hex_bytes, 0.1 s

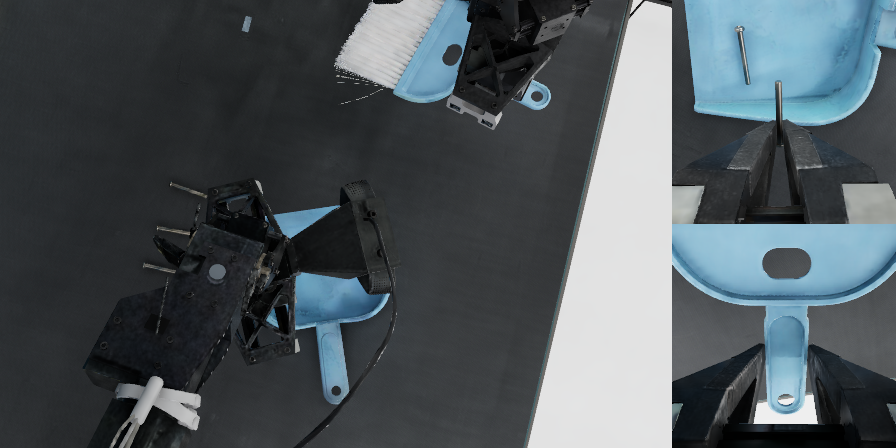R 154 600 228, 8 100 -5, 50 0 87, 24. L -76 630 37, 0 100 1, 24 1 -97, 2. Camera 693, -1 99 14, 100 1 0

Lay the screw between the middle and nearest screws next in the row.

800800800800800800FFF77D80F80A7FB7FF895FFF
